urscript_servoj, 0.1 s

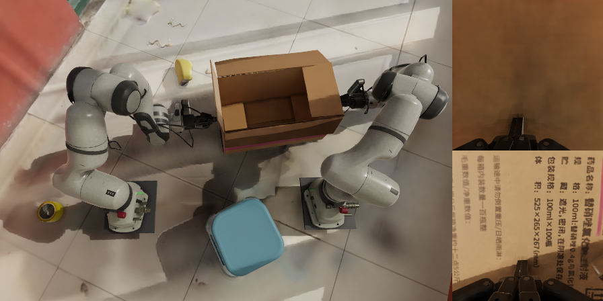R joints -29 60 -11 -96 58 68 -74, 443 -520 141, -3 100 -2, -2 -2 -100, 0. L joints -19 42 -5 -136 -117 96 86, 363 28 152, 10 -100 -2, 3 -2 100, 0. Camera -149 -8 1335, 29 0 -96, -2 -100 -1
servoj([-0.5011, 1.0434, -0.2000, -1.6734, 1.0187, 1.1884, -1.3002]) # right
rq_move(255) # right
servoj([-0.3325, 0.7314, -0.0794, -2.3689, -2.0493, 1.6690, 1.5096]) # left
rq_move(255) # left

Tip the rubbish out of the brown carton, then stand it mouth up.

servoj([-0.4914, 1.0569, -0.1885, -1.6777, 1.0148, 1.1911, -1.3220]) # right
servoj([-0.3435, 0.7608, -0.0953, -2.3368, -2.0649, 1.6683, 1.5203]) # left
